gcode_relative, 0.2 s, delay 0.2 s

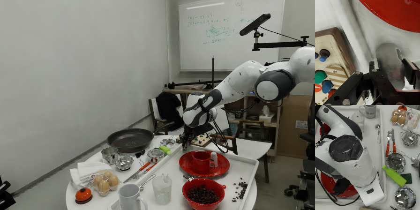R 756 -310 47, 24 -11 -96, 40 92 0, 41. Camera 312 746 607, 50 -83 -26, -86 -50 -5

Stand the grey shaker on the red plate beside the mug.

G91 G1 X1.9 Y-0.3 Z0.8 A0.0 B0.0 C0.0 S0.5
